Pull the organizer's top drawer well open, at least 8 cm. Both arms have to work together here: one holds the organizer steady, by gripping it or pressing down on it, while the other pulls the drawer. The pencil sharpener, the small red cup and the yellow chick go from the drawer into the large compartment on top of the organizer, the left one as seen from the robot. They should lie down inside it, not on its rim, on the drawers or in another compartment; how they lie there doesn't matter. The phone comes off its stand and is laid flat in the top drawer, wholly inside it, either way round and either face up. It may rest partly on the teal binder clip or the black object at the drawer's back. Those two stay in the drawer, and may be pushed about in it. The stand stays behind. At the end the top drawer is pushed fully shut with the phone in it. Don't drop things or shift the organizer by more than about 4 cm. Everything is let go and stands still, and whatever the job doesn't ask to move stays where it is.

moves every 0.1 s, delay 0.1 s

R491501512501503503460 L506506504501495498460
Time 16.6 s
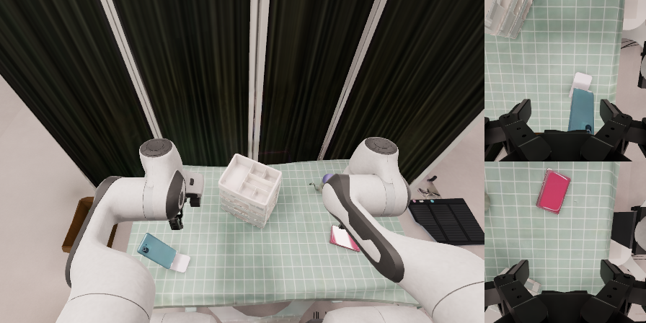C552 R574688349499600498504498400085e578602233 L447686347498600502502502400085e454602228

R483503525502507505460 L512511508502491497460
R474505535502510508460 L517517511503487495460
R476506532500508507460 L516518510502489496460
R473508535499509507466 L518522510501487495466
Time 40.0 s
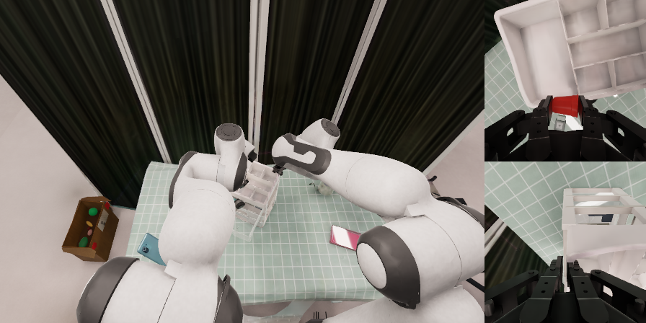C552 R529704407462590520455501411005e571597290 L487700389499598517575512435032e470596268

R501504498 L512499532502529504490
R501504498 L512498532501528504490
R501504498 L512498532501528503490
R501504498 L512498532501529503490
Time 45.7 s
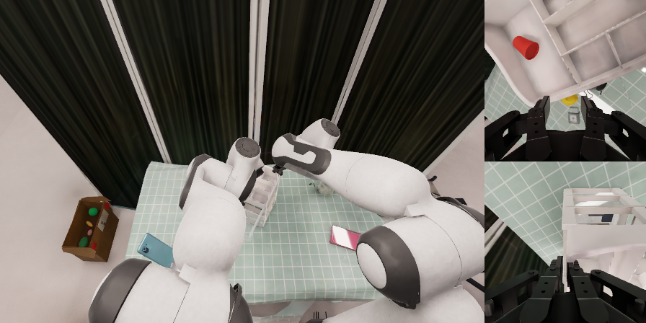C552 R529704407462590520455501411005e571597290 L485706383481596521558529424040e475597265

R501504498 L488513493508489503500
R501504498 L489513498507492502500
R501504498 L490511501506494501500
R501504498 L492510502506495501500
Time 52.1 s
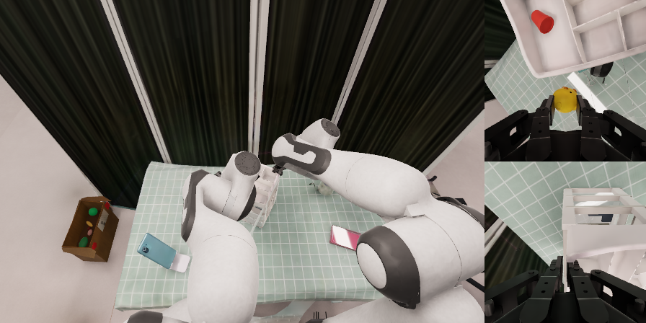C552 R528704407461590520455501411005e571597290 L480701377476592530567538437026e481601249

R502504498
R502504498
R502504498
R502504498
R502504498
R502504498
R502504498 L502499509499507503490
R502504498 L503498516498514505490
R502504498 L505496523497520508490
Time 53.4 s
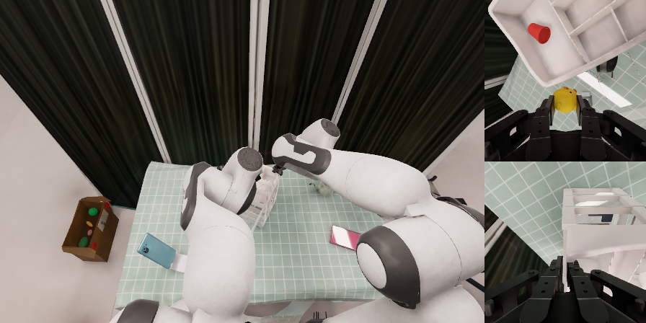C552 R528704407461590520455501411005e571597290 L479699382473591532546541421026e479599254

R502504498 L512497534497526508490
R502504498 L512497534497526508490
R502504498 L513497534497526508490
R502504498 L513497534497526508490
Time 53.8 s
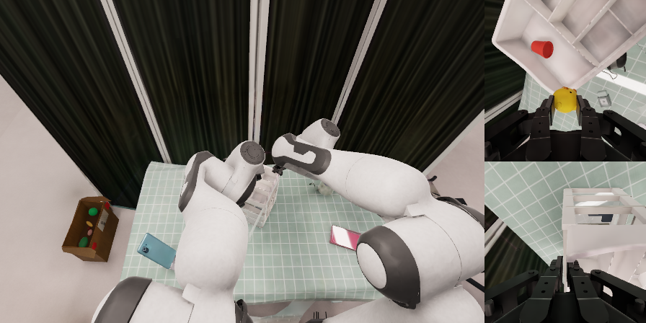C552 R528704407461590520455501411005e571597290 L480697389472590534521541411026e475598261

R502504498 L513498533497526508490
R502504498 L513503531497523506490
R502504498 L513509528498521505490
R502504498 L512522523499515502490
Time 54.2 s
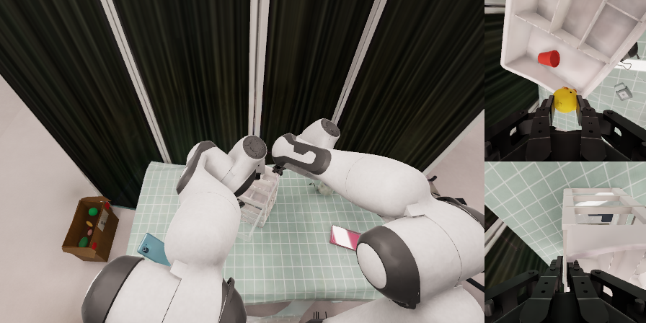C552 R528704407461590520455501411005e571597290 L481697396472589537496537407026e471597268

R502504498 L511533517500509500490
R502504498 L511532513500505498490
R502504498 L512526511501502496490
R502504498 L513516510502501495490
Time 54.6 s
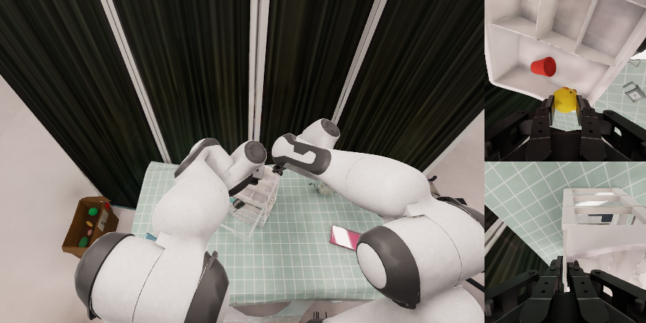C552 R528704407461590520455501411005e571597290 L480705398470588537485534407026e465596276

R502504498 L512509510502501495490
R502504498 L512503510503501495490
R502504498 L511501508503500496490
R502504498 L510500508503500497514
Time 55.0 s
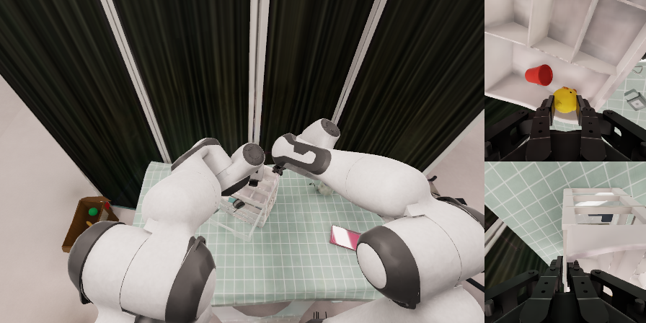C552 R528704407461590520455501411005e571597290 L481709399472589537485534407026e460597281

R502504498 L510499507503500497514
R502504498 L509499507503500497514
R502504498 L508500505502500497507
R502504498 L507502503
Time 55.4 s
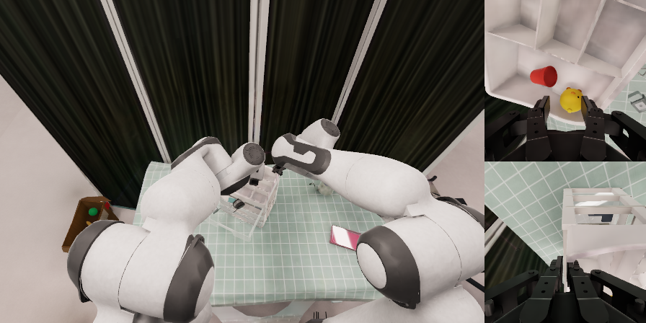C552 R528704407461590520455501411005e571597290 L482708400473588538486535408040e459597282

R502504498 L505501503
R502504498 L503500503
R502504498 L501499503
R502504498 L500498502
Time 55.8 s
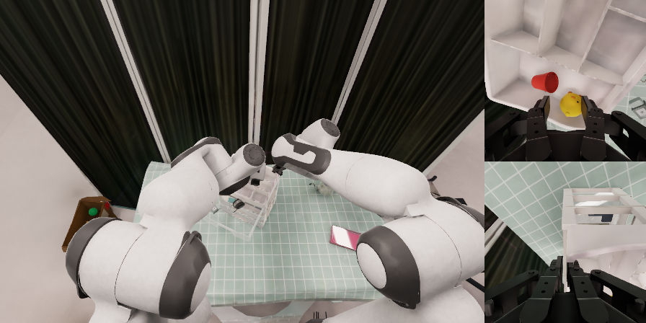C552 R528704407461590520455501411005e571597290 L483709401475589539487536408040e458597283

R502504498 L500498501
R502504498
R502504498 L500488499
R502504498 L499478499
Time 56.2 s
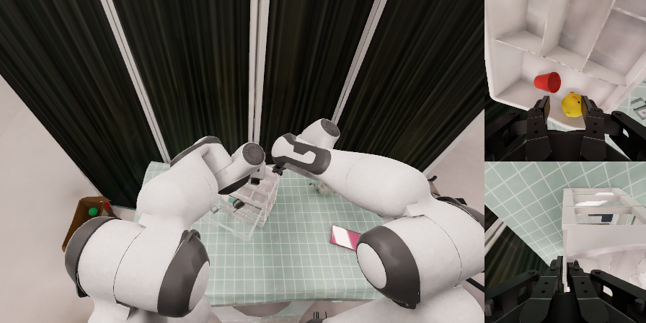C552 R528704407461590520455501411005e571597290 L484708401475589539487537408040e458597283

R502504498 L497456496
R502504498 L494437493501501503500
R502504498 L492445493502501504500
R502504498 L492459491503500506500
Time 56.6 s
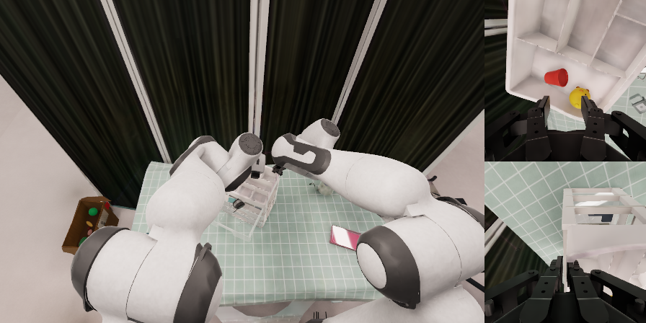C552 R528704407461590520455501411005e571597290 L484700402479590538488536407040e464596277

R502504498 L494477489501500505500
R502504498 L495491489499500503500
R502504498 L495497490
R502504498 L494499490
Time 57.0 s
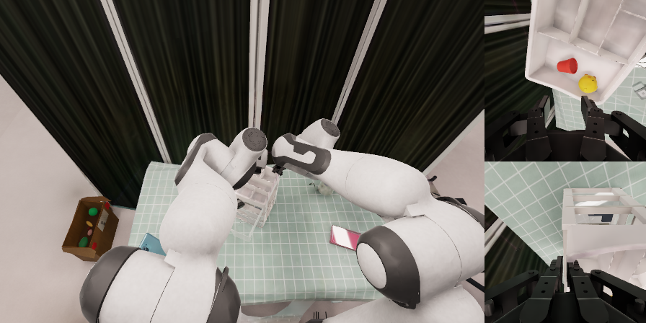C552 R528704407461590520455501411005e571597290 L484692402476588541486538409040e470596270

R502504498 L495498492
R502504498 L498497494
R502504498 L500497496
R502504498 L501498498
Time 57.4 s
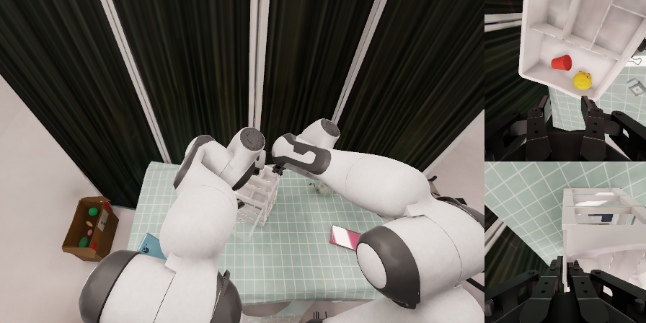C552 R528704407461590520455501411005e571597290 L482692400476589539486536408040e470596269

R502504498
R502504498
R502504498
R502504498
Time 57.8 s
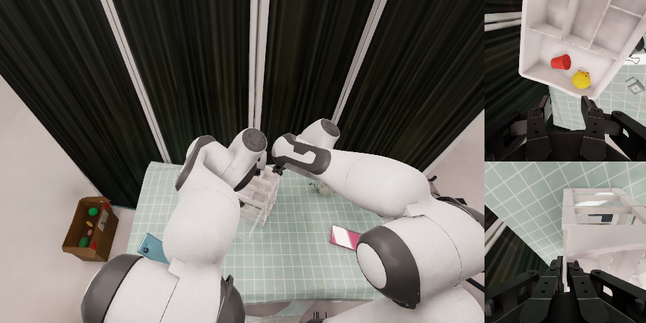C552 R528704407461590520455501411005e571597290 L483692399475588539486537408040e471597267

R502504498
R502504498
R502504498
R502504498
R502504498
R502504498
R502504498 L496508492496506500506
R502504498 L492515483492513501506
R502504498 L489521475488518501500
R502504498 L488523470487521501500
R502504498 L489523468487522501500
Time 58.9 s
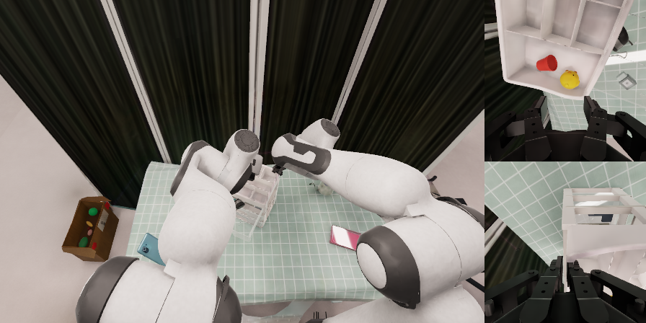C552 R528704407461590520455501411005e571597290 L480696395479592534476529407046e470596267

R502504498 L489522467487522502500
R502504498 L489521467487522502500
R502504498 L488520466487523502500
R502504498 L489518468488522502500
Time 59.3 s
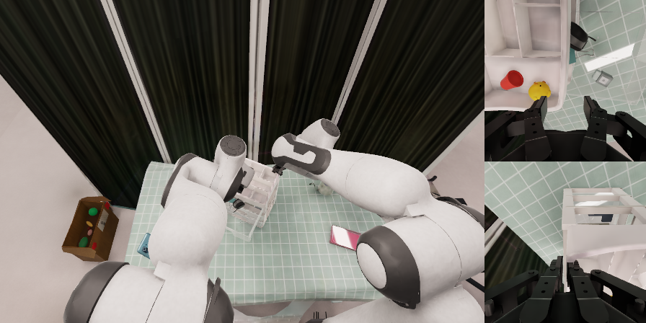C552 R528704407461590520455501411005e571597290 L477704386485596524456515412046e467596265

R502504498 L489516470490520502500
R502504498 L491512476492516502500
R502504498 L494511482494512501500
R502504498 L495510487496509501500
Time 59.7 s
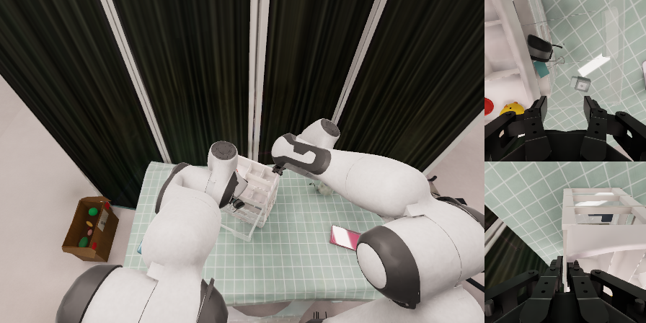C552 R528704407461590520455501411005e571597290 L474710378488598515440505420046e466595265

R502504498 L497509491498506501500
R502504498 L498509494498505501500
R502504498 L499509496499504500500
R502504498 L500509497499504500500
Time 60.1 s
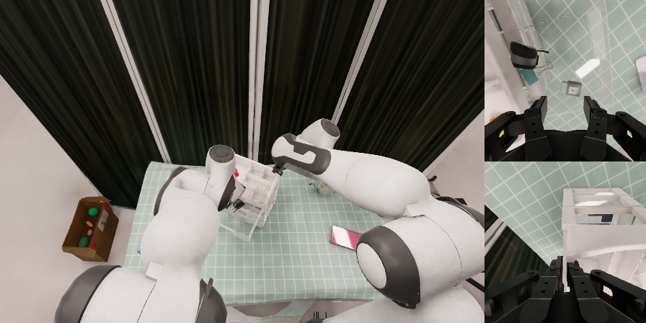C552 R528704407461590520455501411005e571597290 L472713375488599512435501424046e465595265

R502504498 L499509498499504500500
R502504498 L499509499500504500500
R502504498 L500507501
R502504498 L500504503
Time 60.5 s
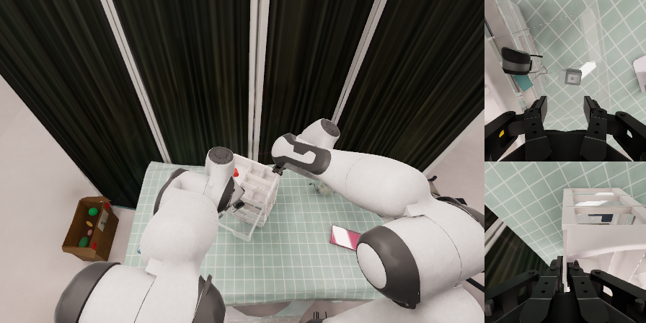C552 R528704407461590520455501411005e571597290 L472715373489599510433500426046e465595266

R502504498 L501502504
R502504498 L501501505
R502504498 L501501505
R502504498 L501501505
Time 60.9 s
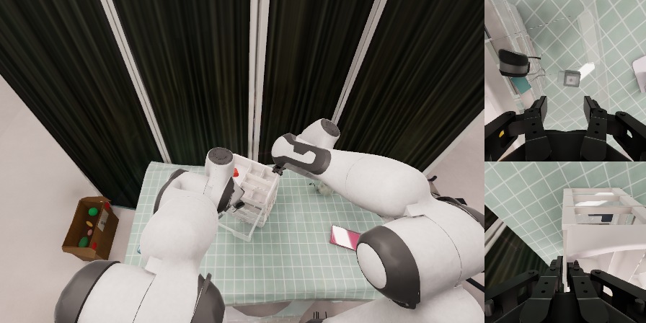C552 R528704407461590520455501411005e571597290 L472716373489599509433499426046e465595266

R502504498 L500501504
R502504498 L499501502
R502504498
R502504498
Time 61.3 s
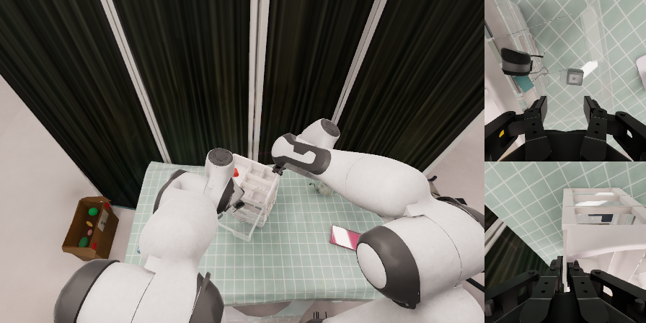C552 R528704407461590520455501411005e571597290 L472716374489599511432501427046e464595266

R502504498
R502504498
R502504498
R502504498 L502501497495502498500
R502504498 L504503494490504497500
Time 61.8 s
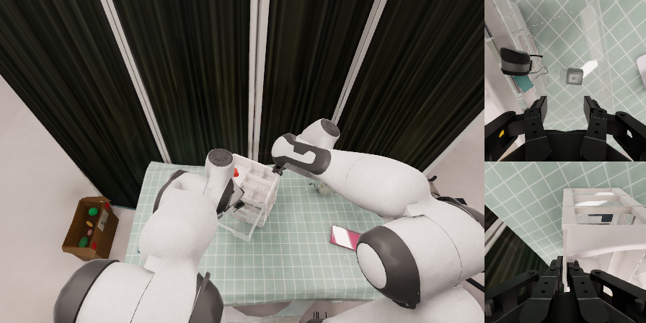C552 R528704407461590520455501411005e571597290 L472716374489599511431501427046e464595267

R502504498 L506505491486506496500
R502504498 L509505489483507494500
R502504498 L509509493486505494500
R502504498 L508514496490503495500
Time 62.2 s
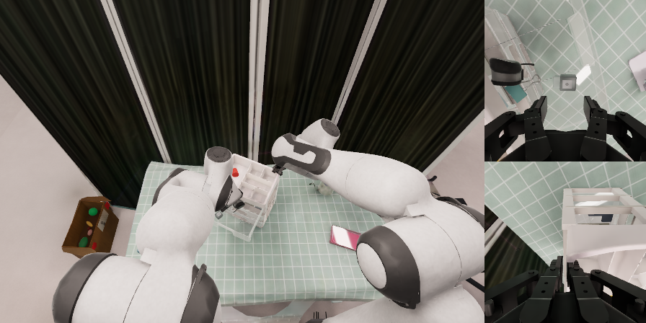C552 R528704407461590520455501411005e571597290 L472718372491600503427495432046e462595270

R502504498 L507519497493501496500
R502504498 L506522498495500497500
R502504498 L504520500497500498500
R502504498 L503517502
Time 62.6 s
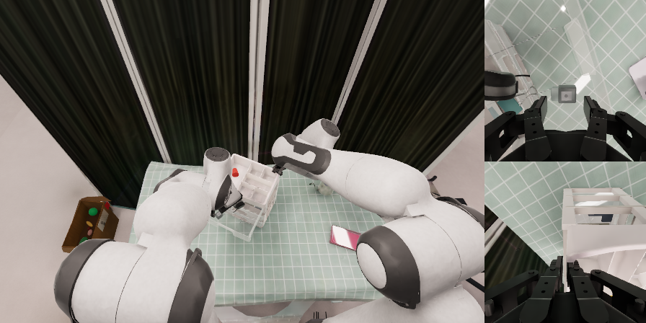C552 R528704407461590520455501411005e571597290 L473724370494600497425493434046e460595275

R502504498 L501513503
R502504498 L500509502
R502504498 L499505502
R502504498 L499502502
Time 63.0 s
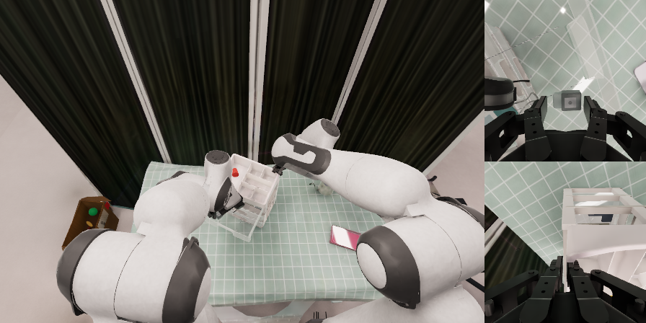C552 R528704407461590520455501411005e571597290 L473728370495600496424493435046e458596279

R502504498 L499500502
R502504498 L499500502
R502504498 L499500502500498500460
R502504498 L499500501500499500460
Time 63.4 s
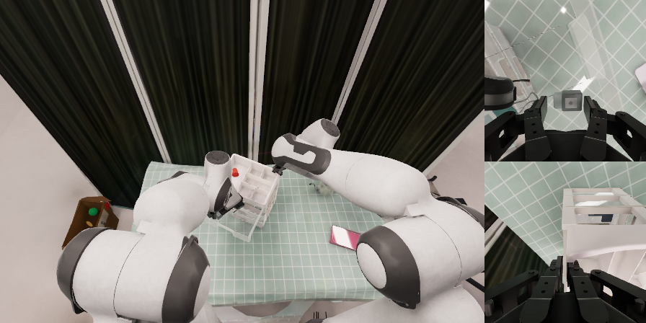C552 R528704407461590520455501411005e571597290 L473729370495600496425493434044e458596280

R502504498 L500500501500499500460
R502504498 L501500501500500500466
R502504498 L502500500500500500466
R502504498 L502500500500500500466
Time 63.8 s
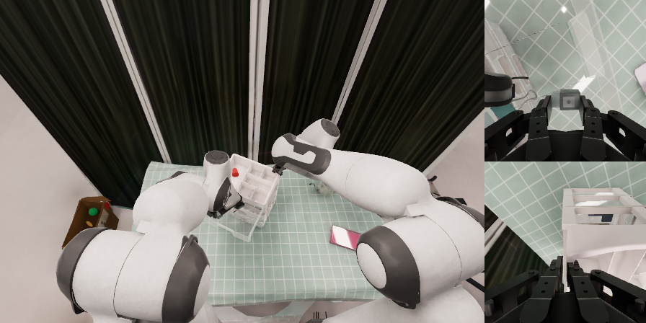C552 R528704407461590520455501411005e571597290 L473729371495600496426493433034e458596280

R502504498 L502500500
R502504498 L502500500
R502504498
R502504498
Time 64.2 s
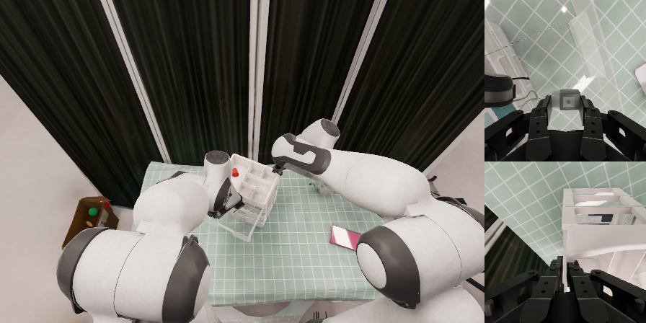C552 R528704407461590520455501411005e571597290 L473729371495600496426493433034e458596279

R502504498 L501489501
R502504498 L501478501
R502504498 L501459500
R502504498 L500442497
R502504498 L499429494
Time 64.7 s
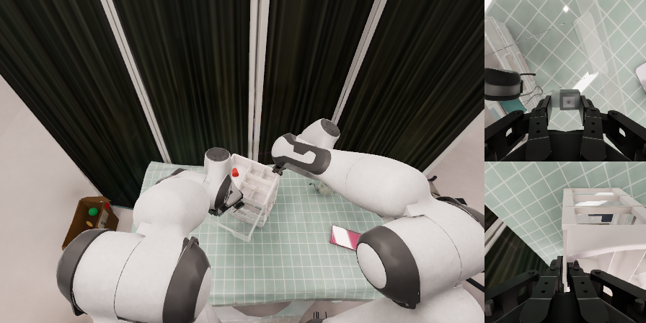C552 R528704407461590520455501411005e571597290 L474725372495600497426494433034e459596278

R502504498 L499422491
R502504498 L499440490
R502504498 L500461489
R502504498 L501480488498502498490
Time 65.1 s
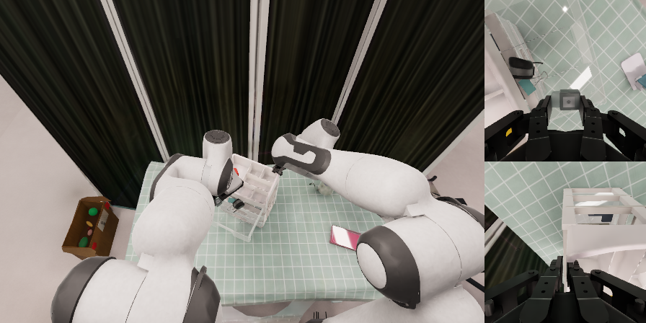C552 R528704407461590520455501411005e571597290 L473707373493600498427493432034e463595267

R502504498 L502492488497502497490
R502504498 L502495489497502497490
R502504498 L502495491498502498490
R502504498 L501495494
